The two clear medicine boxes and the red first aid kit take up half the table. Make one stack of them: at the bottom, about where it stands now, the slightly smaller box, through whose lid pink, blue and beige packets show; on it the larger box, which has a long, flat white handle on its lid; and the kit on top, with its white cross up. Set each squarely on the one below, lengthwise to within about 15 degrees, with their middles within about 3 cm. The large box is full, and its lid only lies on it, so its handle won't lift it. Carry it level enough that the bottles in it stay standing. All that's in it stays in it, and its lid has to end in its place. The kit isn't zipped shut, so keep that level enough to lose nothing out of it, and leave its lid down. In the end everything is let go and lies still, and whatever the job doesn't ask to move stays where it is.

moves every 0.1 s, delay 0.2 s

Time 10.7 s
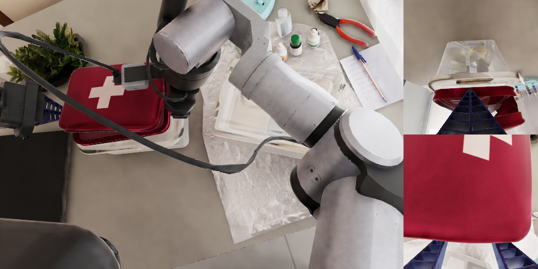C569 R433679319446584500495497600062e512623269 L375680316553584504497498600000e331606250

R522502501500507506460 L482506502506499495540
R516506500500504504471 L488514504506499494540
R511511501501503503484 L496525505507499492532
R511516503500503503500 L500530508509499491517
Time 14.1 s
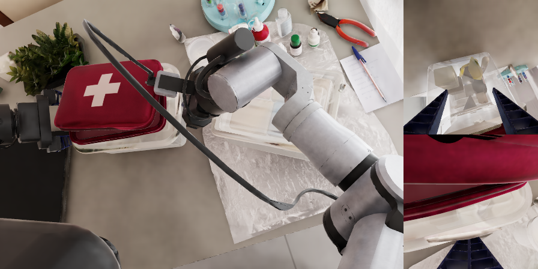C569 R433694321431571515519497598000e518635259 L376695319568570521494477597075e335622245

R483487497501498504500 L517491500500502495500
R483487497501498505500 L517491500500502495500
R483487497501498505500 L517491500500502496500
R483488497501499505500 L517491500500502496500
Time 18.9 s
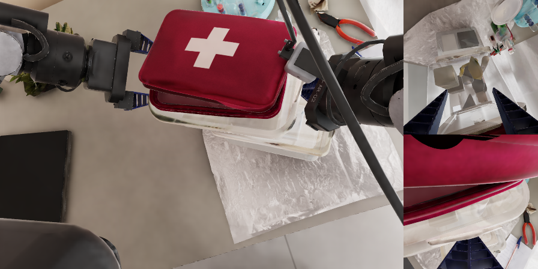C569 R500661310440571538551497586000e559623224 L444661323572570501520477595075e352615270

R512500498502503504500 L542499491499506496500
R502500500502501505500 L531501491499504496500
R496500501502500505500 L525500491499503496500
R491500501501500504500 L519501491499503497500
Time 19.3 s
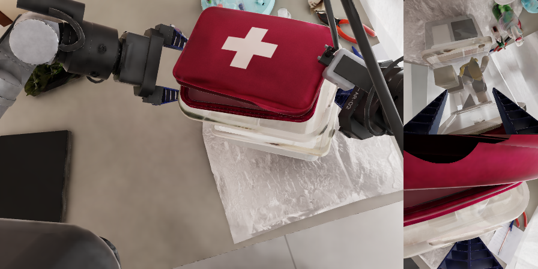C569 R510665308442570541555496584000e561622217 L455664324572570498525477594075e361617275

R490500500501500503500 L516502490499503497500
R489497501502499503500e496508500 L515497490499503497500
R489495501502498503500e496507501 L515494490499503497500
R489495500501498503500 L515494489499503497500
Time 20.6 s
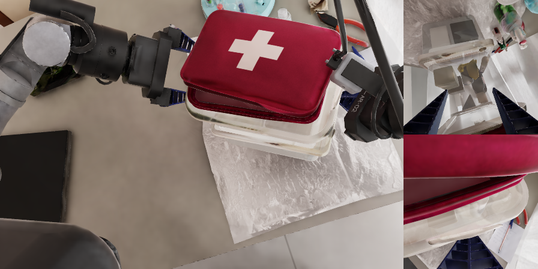C569 R511667308442570542555496583000e560624216 L456667324571570498525477594075e362619275

R523497491499500500540 L476496505
R531497486499501499540 L467494505
R526494479500501499540 L467491496
R519493473500501500540 L469488488
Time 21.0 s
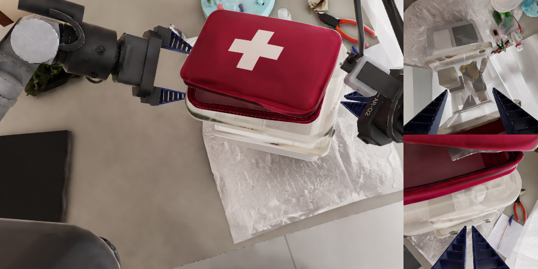C569 R517665305441569541555497584030e561622211 L447665325571570498525477594075e358617273

R510491468499500500527 L474486478
R505490466499500500512 L477486474
R502492473e493505475 L484489478
R502496481e492508482 L489492485
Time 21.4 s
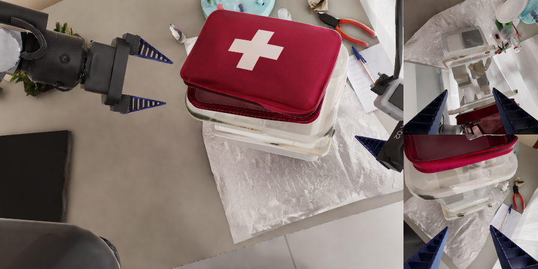C569 R522662293441569541555498583070e562620202 L436660317571570498525477594075e348615267

R501497491 L495496492
R501499496 L498498497
hold
hold
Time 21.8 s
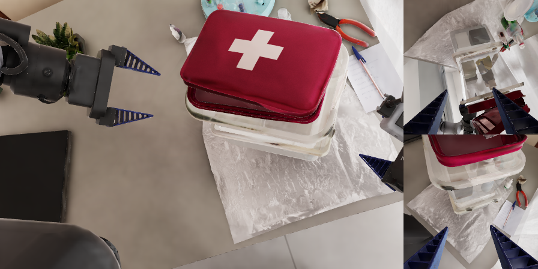C569 R523660288441569541555498583070e560621196 L433658314571570498525477594075e343613263

hold
hold
hold
hold
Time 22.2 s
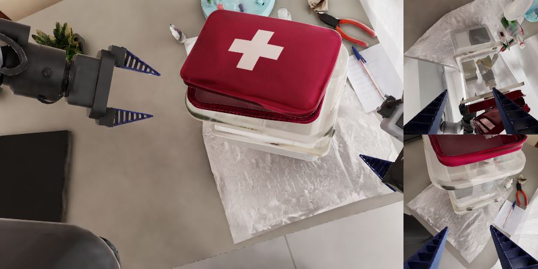C569 R523661288441569541555498583070e560621196 L433658314571570498525477594075e343613263

hold
hold
hold
hold
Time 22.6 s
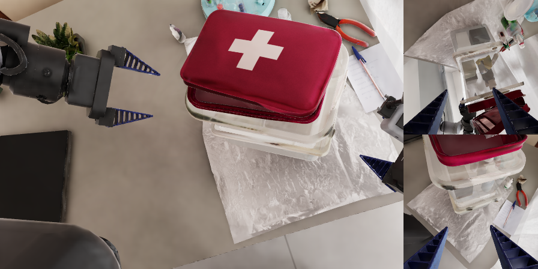C569 R523661288441569541555498583070e560621196 L433658314571570498525477594075e343613263

hold
hold
hold
hold
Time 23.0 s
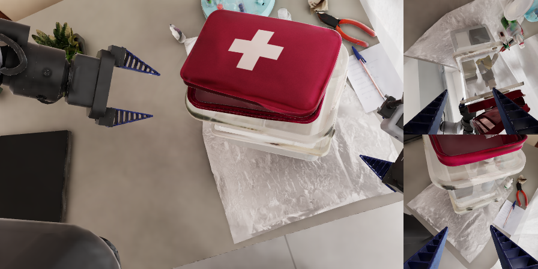C569 R523661288441569541555498583070e560621196 L433658314571570498525477594075e343613263

done
